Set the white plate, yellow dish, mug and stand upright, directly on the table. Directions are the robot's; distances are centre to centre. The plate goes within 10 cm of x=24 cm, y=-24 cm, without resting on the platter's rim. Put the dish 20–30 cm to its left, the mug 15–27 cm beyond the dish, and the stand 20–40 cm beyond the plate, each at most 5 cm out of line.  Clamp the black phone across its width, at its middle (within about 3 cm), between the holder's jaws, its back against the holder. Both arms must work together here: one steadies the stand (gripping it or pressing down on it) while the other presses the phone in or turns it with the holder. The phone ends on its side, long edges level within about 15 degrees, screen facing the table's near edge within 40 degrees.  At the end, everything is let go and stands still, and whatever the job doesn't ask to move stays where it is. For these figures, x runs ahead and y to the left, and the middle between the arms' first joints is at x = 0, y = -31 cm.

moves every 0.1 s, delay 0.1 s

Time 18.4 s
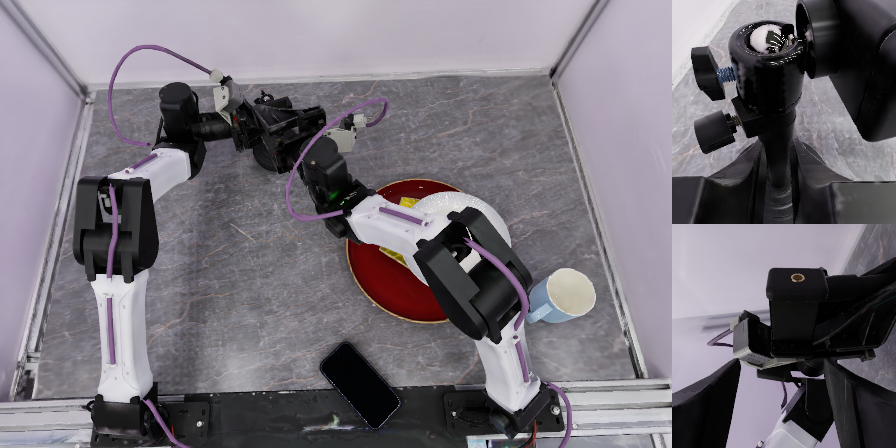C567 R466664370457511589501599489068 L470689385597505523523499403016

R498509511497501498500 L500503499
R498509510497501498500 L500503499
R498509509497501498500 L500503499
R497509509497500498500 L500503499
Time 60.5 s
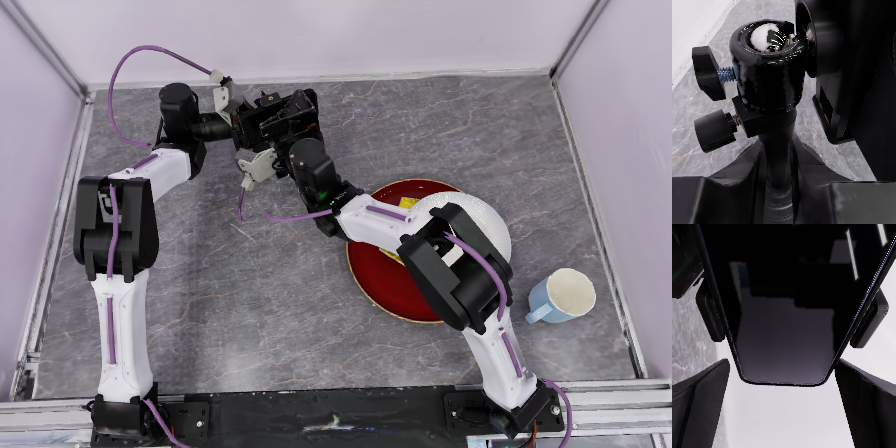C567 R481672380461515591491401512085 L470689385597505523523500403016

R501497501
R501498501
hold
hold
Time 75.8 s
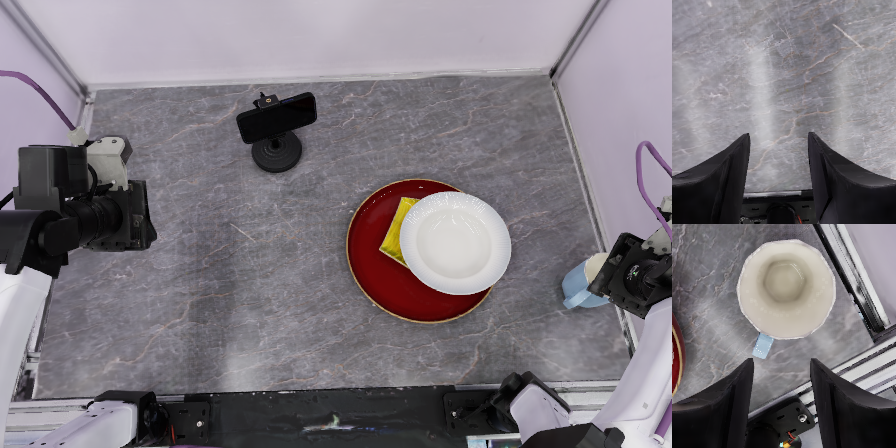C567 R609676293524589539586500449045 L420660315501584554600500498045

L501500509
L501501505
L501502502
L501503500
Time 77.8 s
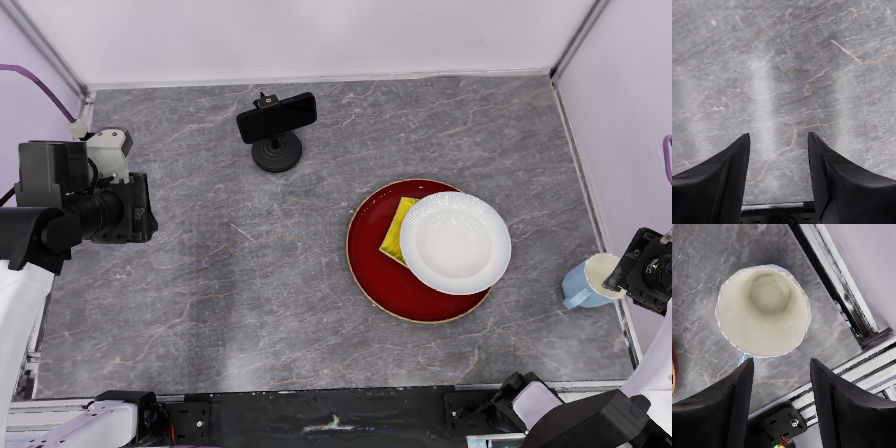C567 R616675295523590537585500447045 L420660318501583556600500497045

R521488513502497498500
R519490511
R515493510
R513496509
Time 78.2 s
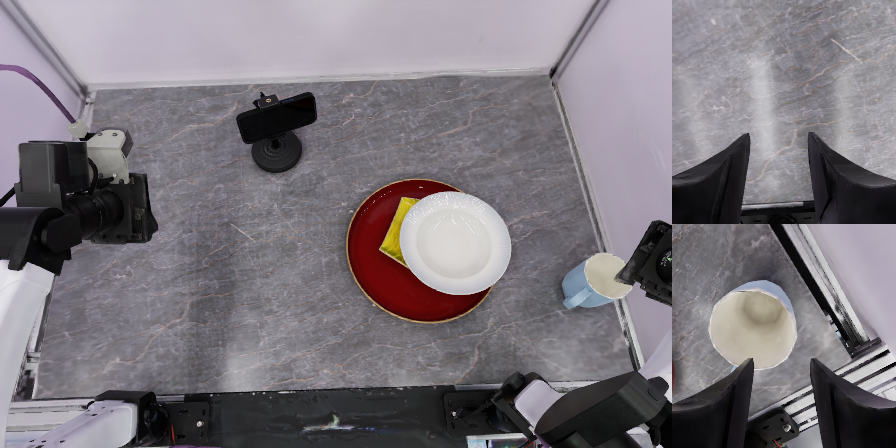C567 R621674297523590538585500448045 L420660318501583556600500497045

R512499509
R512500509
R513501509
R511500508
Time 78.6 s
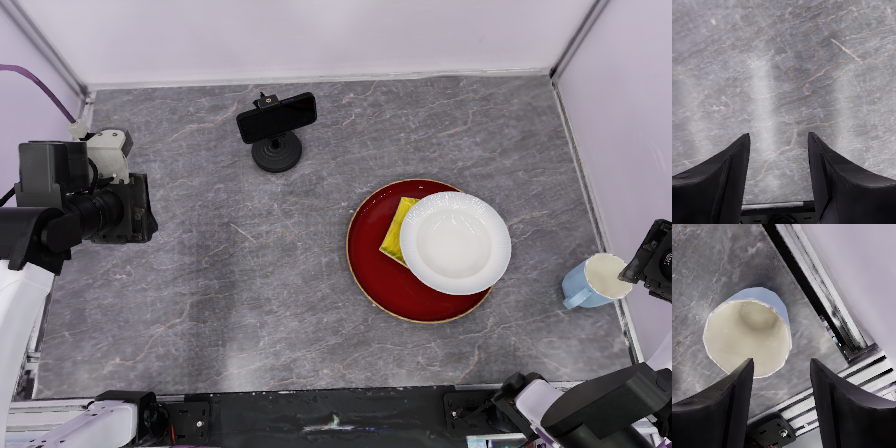C567 R623675298523590538585500448045 L420660318501583556600500497045

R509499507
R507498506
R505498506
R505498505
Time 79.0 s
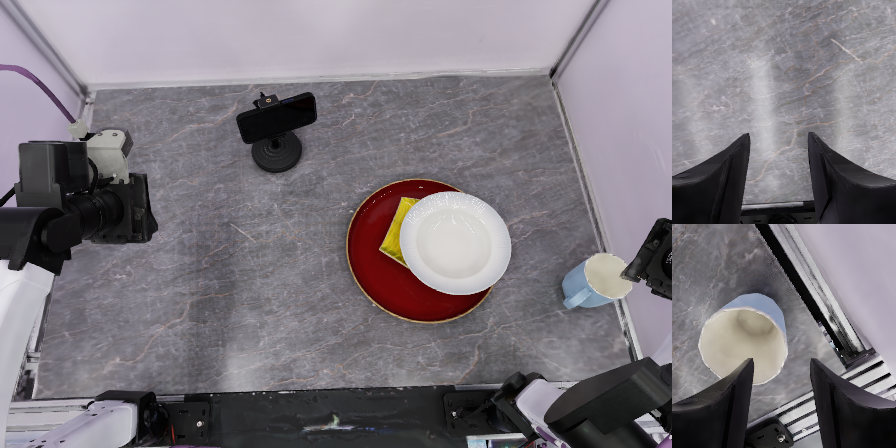C567 R624676298523589539586500448045 L420660318501583556600500497045

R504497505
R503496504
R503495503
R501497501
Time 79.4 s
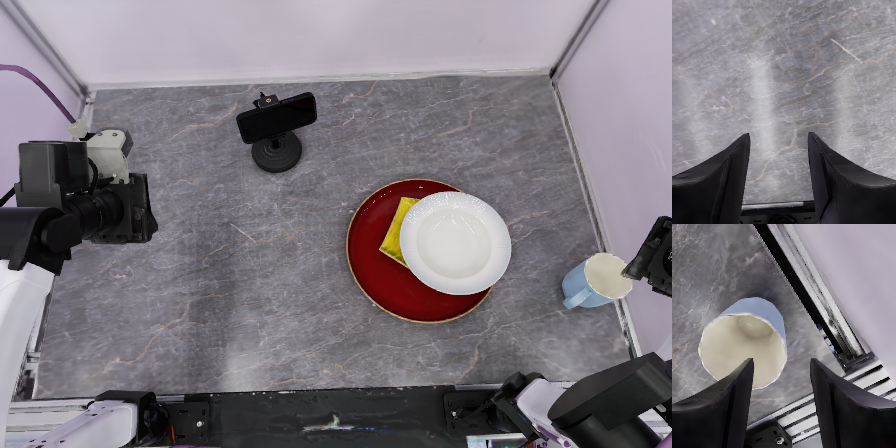C567 R625676300523589539586500449045 L420660318501583556600500497045

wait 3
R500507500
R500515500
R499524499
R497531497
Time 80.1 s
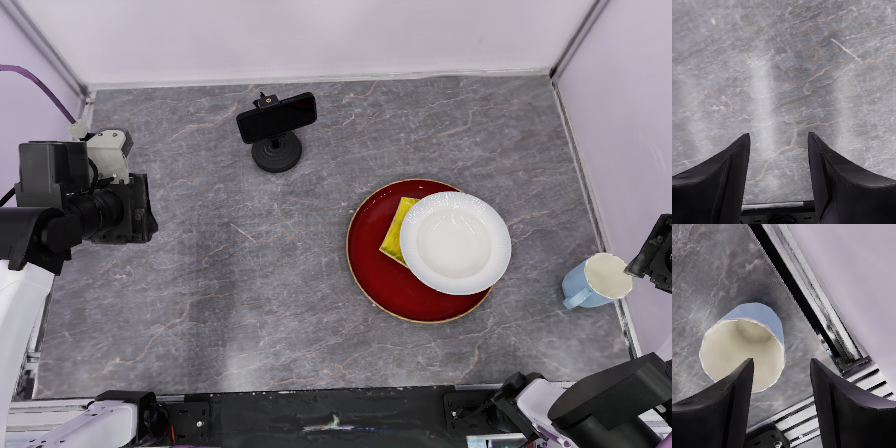C567 R625677300524588541586500450045 L420660318501583556600500497045

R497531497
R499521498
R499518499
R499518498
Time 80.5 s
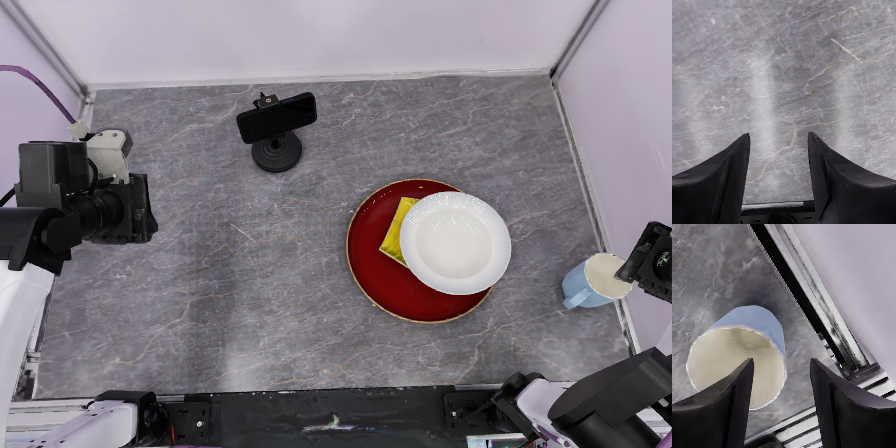C567 R625682300524588541586500450045 L420660318501583556600500497045

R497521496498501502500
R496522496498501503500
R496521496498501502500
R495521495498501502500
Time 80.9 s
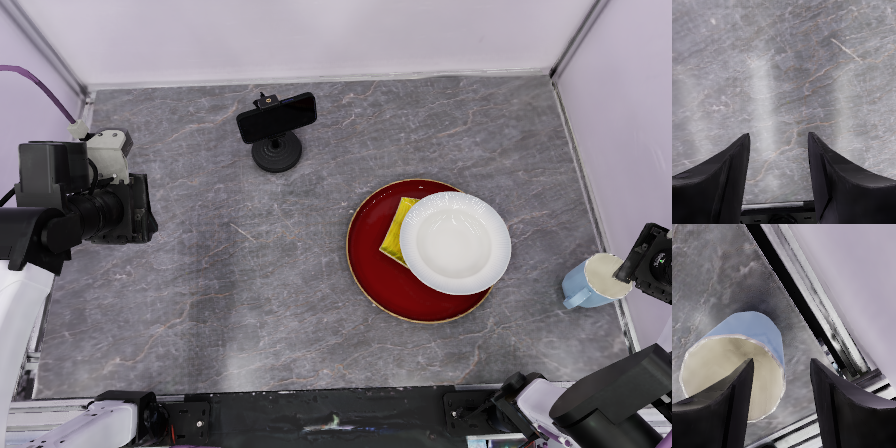C567 R626685301524588541587500450045 L420660318501583556600500497045

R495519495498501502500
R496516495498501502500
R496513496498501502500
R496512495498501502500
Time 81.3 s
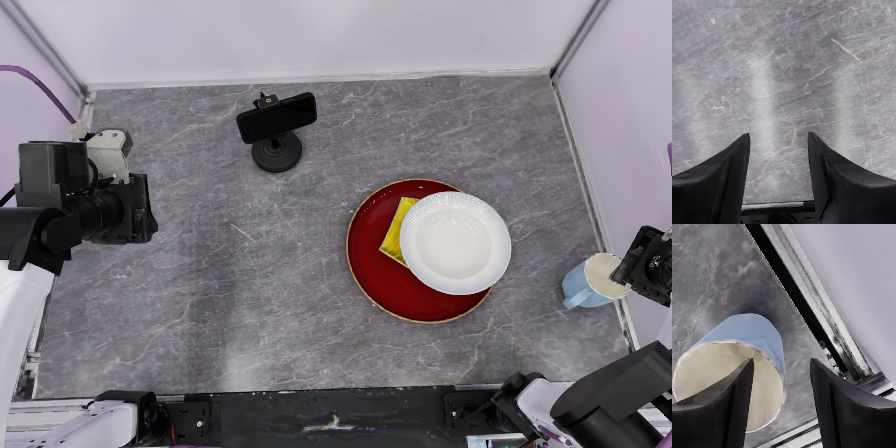C567 R626687301525588541586499450045 L420660318501583556600500497045

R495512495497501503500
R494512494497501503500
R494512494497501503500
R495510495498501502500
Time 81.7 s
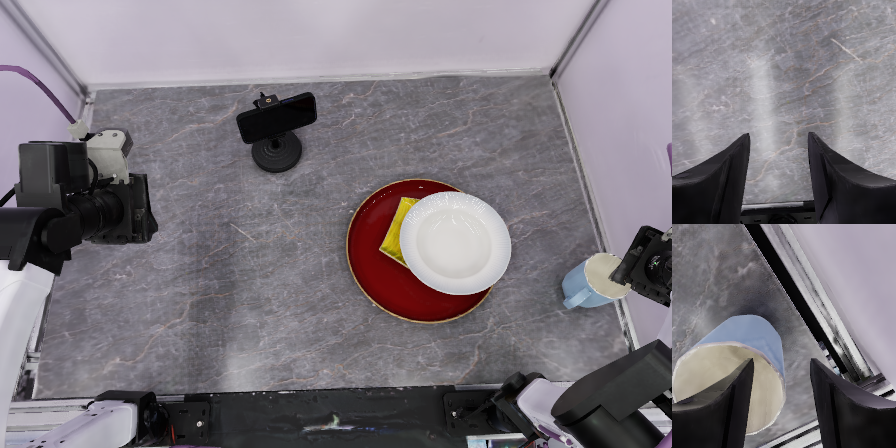C567 R625688300524588541587500450045 L420660318501583556600500497045

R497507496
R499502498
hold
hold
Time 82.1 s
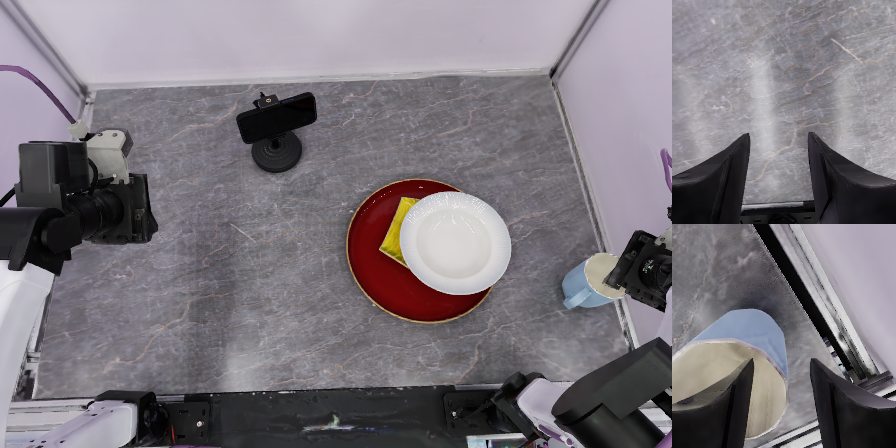C567 R624690300523589540587500450045 L420660318501583556600500497045

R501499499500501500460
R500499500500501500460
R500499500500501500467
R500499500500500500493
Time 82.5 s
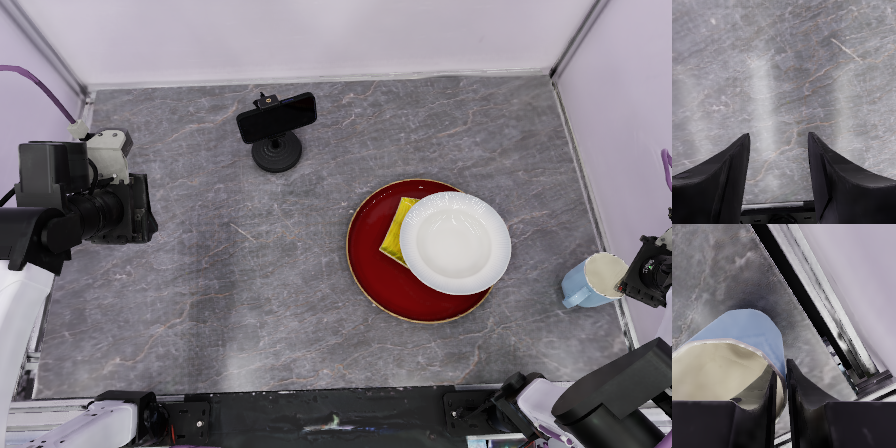C567 R625690299523589539586500449007 L420660318501583556600500497045

R499499501500500500493
R499499501500500500493
R499491501
R500483500
R500472500
R501460501
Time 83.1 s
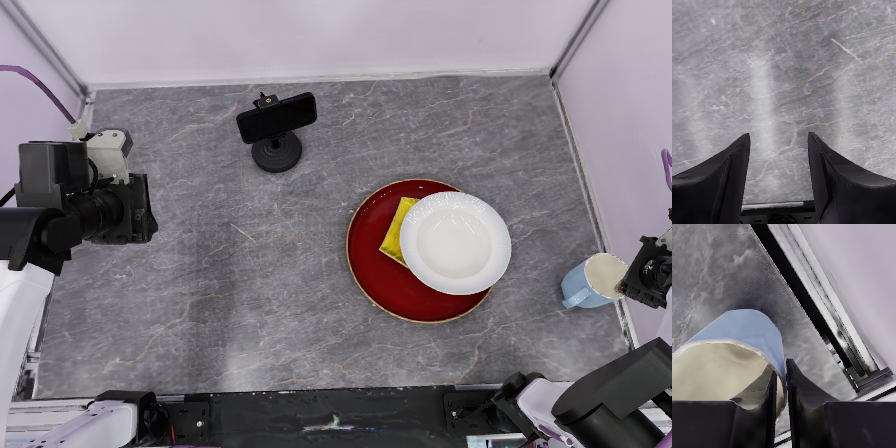C567 R624689298522590537586500448007 L420660318501583556600500497045

R503451504
R503448505503499498493
R501450503502499498493
R501449503503500498493
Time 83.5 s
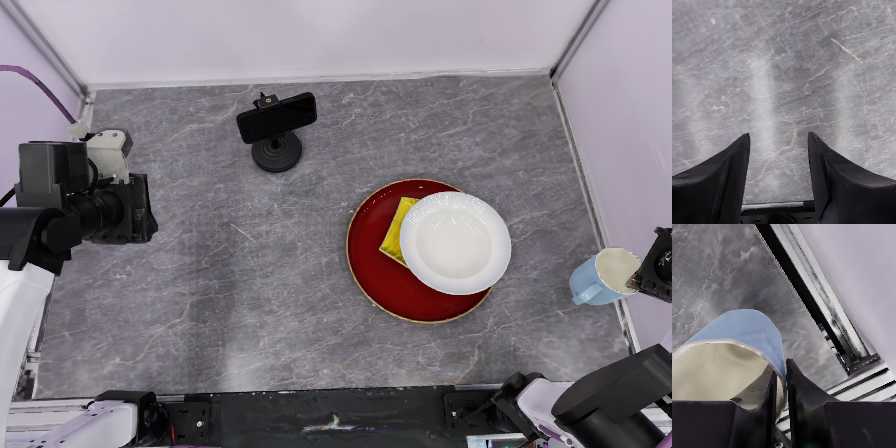C567 R624678299521591537586500449007 L420660318501583556600500497045

R501461503503500498493
R502473503503501498493
R501484503503501498493
R502487503503500498493
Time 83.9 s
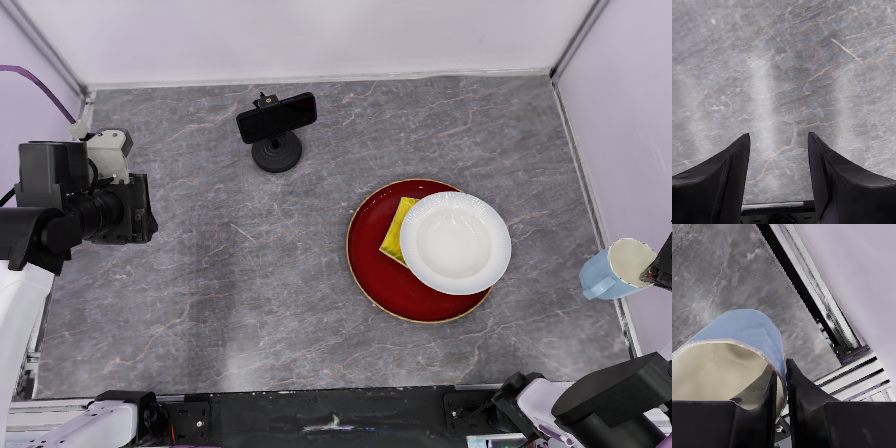C567 R624672299521590537586500449007 L420660318501583556600500497045

R503487503503500498493
R503487503503500498493
R503487503503500498493
R503490504503500498493
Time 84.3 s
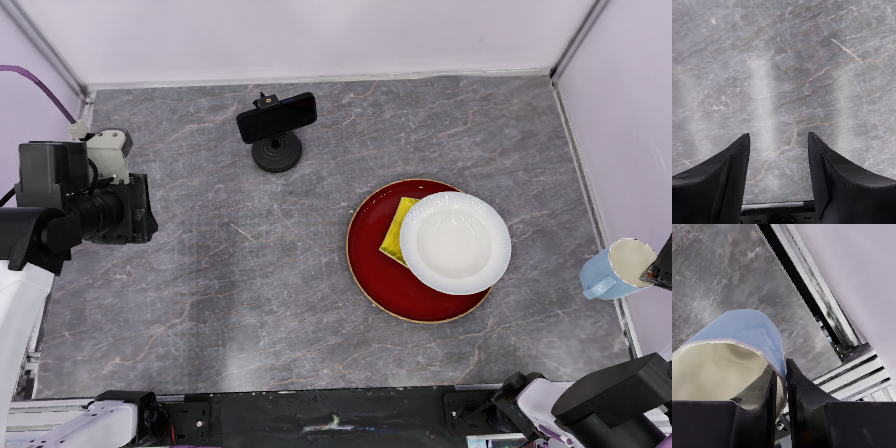C567 R624670299522590537586500449007 L420660318501583556600500497045

R502493503502500498493
R502495503
R502496503
R502496503
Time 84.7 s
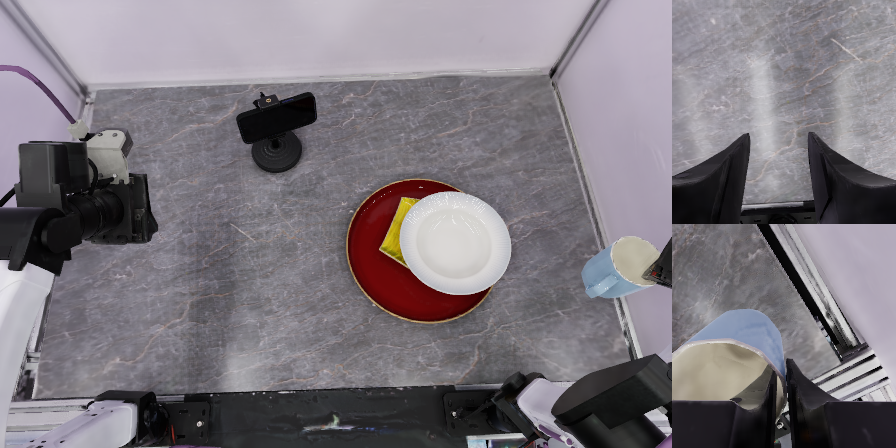C567 R624670299522590537586501449007 L420660318501583556600500497045

R502497502
R502497502
R502497502
R502498502
R502499501
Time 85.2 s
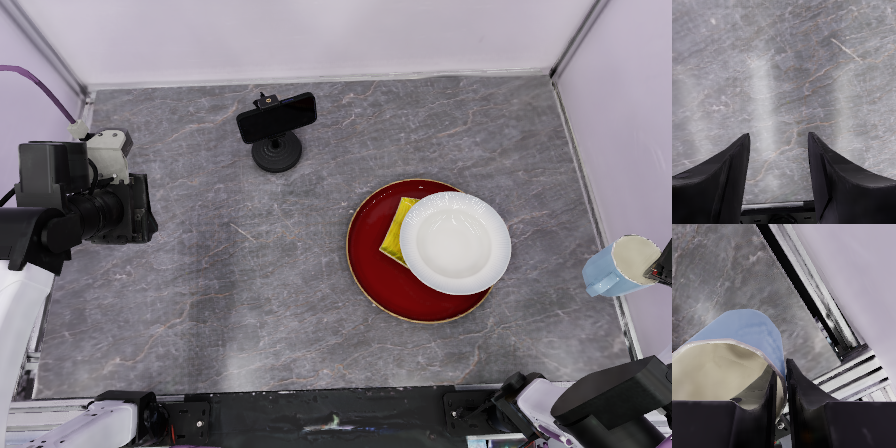C567 R624669299522590538586501449007 L420660318501583556600500497045

hold
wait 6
R492500503500497499493
R482500505500494500493
R469499507500491500493
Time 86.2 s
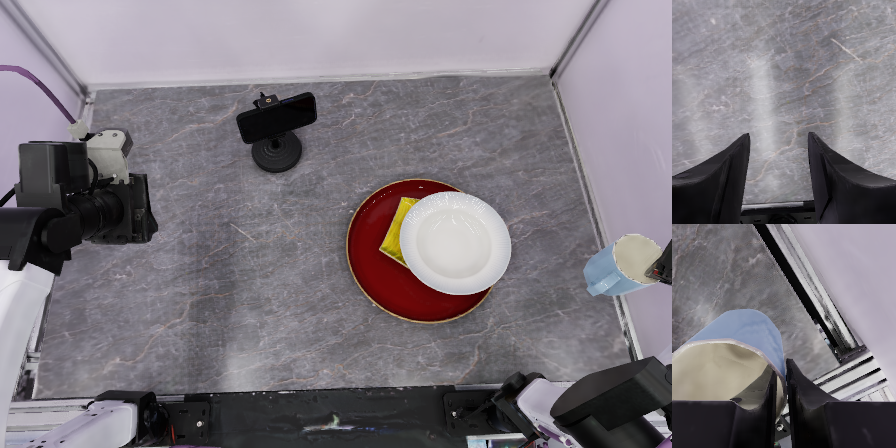C567 R625668300524588540587499450007 L420660318501583556600500497045

R455502507499488502493
R447507504497488504493
R445513501495488506493
R446516498493489507493
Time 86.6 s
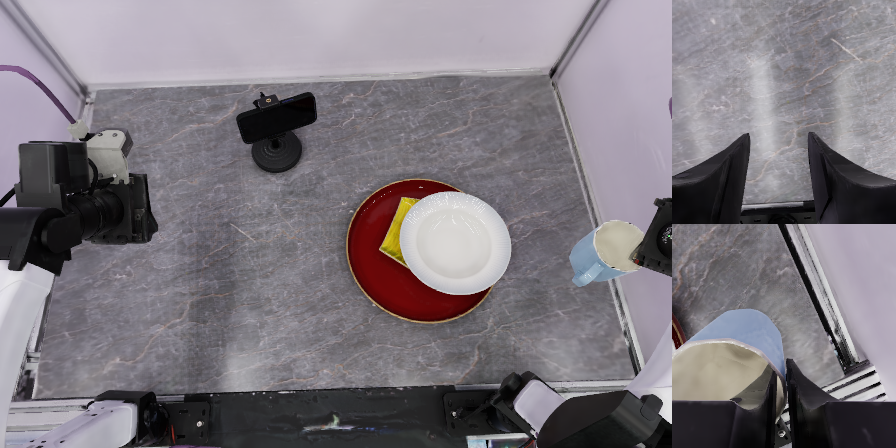C567 R613663306522585548593497463007 L420660318501583556600500497045

R446517496492489507493
R446517495491490507493
R447516494491490506493
R448516493491490506493
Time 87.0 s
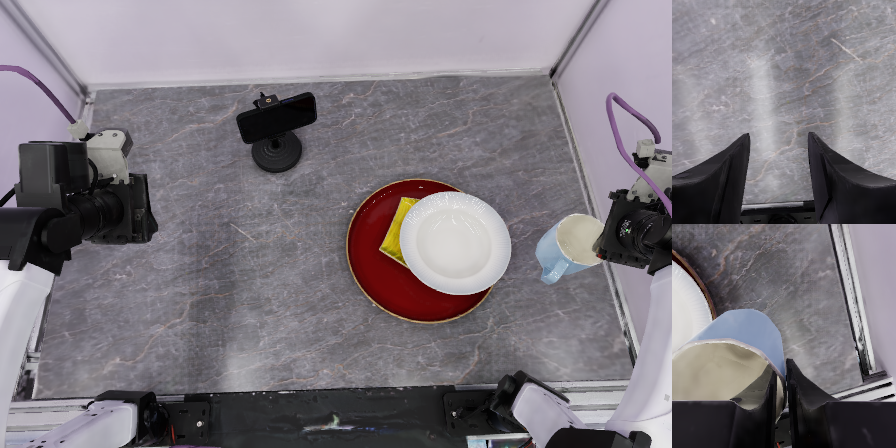C567 R598662309515584552597497477007 L420660318501583556600500497045

R450517492490490505493
R451517492490491505493
R452517493489491504493
R454517493490491503493
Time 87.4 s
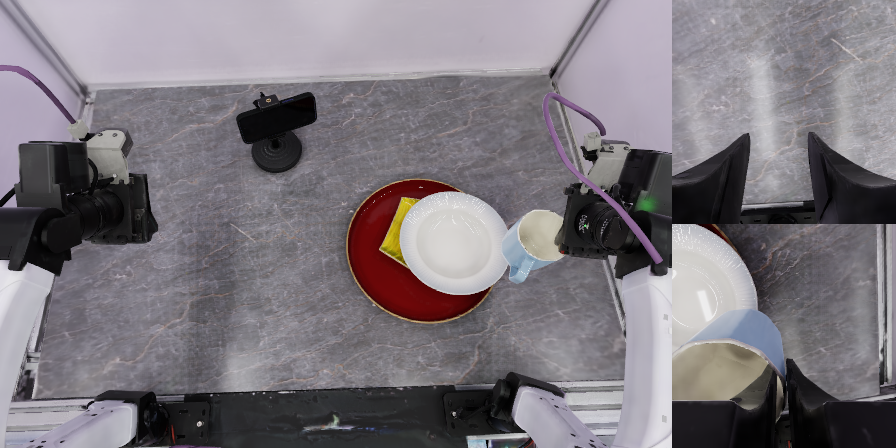C567 R583662312506585553600499491007 L420660318501583556600500497045

R455516493490491502493
R457515494490491502493
R458515495490492501493
R459514496490492500493
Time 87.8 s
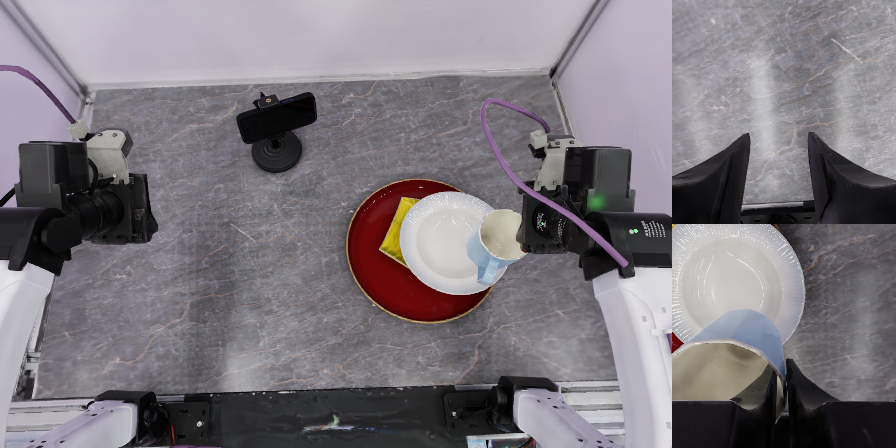C567 R568662313498585552600500505007 L420660318501583556600500497045

R460513499491491500493
R460511501492491499493
R461509502493491499493
R460509504494491498493
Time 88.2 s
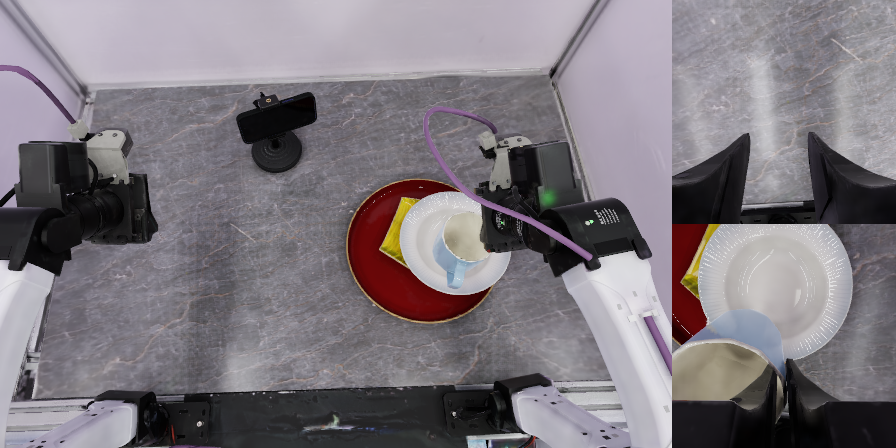C567 R554663314491587549598500518007 L420660318501583556600500497045

R461510505495491498493
R461510507495491498493
R461510508496490498493
R460510508496490498493
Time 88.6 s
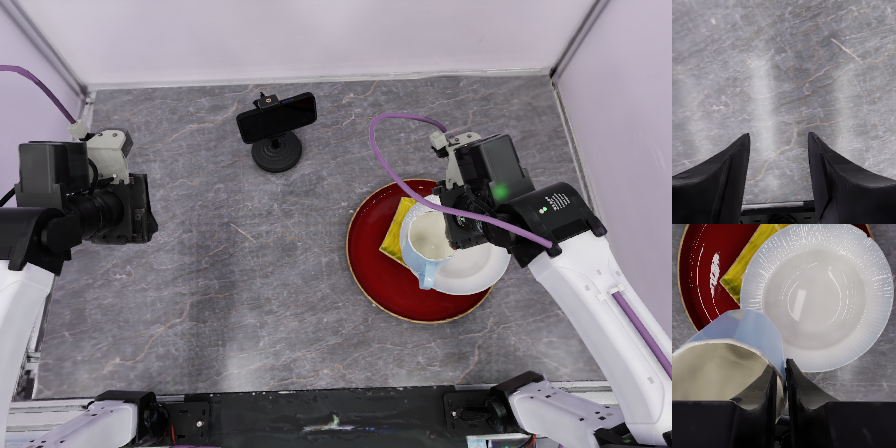C567 R541664316485588546595501531007 L420660318501583556600500497045

R460511508497490498493
R459511507497489498493
R460512508497489498493
R460512508497489497493
